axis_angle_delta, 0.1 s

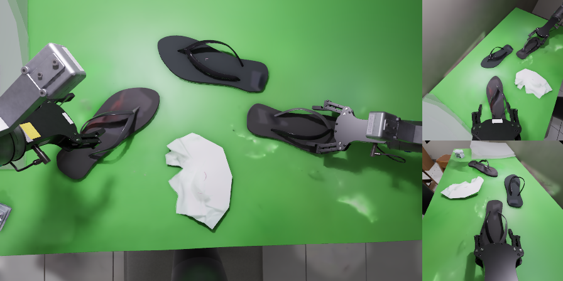R 345 -252 39, 15 75 -64, 98 -19 1, 70. L 357 199 151, 28 -36 -89, -79 -62 0, 70. Camera 302 32 689, 2 -9 -100, -1 -100 9

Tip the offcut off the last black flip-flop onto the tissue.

right position: -0.1 -0.7 1.3; rotation: -0.68 -0.18 0.71 0.1; gripper: 7.0
left position: 0.0 0.0 0.0; rotation: 0.25 -0.93 0.28 0.1
